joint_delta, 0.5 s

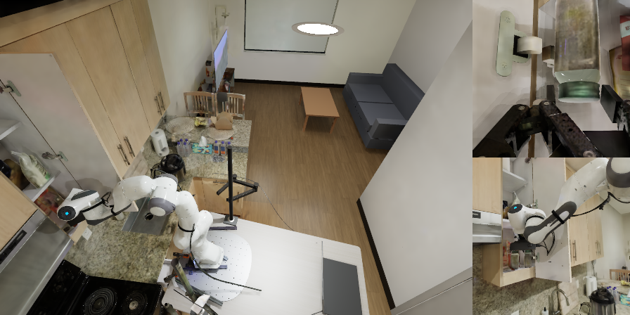R joints -27 4 39 -107 -64 131 89, 708 18 767, 62 -54 -57, 65 76 -1, 52. Camera -386 570 1858, 17 -70 -69, -97 -23 0

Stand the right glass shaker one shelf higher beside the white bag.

R502511496508501514494455
